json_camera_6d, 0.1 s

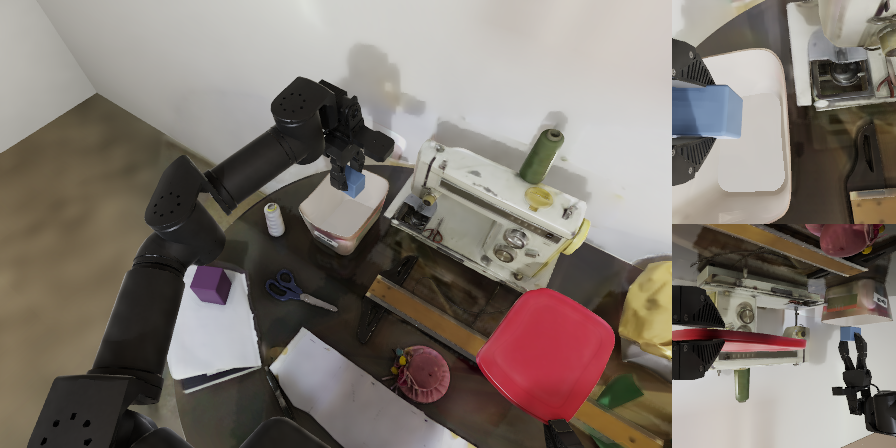R 357 331 613, -10 -82 57, -2 -57 -82, 11. L 33 -110 926, 13 40 91, -62 74 -24, 42. Camera 899, -1 -54 -84
{"right": {"position": [0.357, 0.331, 0.613], "rotation": [-0.995, 0.090, -0.043, -0.016, -0.571, -0.821], "gripper": 0.011}, "left": {"position": [0.033, -0.110, 0.926], "rotation": [0.772, 0.533, -0.346, -0.623, 0.744, -0.242], "gripper": 0.042}}

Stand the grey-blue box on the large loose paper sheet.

{"right": {"position": [0.356, 0.331, 0.613], "rotation": [-0.995, 0.092, -0.044, -0.016, -0.571, -0.821], "gripper": 0.000}, "left": {"position": [0.033, -0.108, 0.925], "rotation": [0.771, 0.532, -0.351, -0.623, 0.744, -0.240], "gripper": 0.029}}
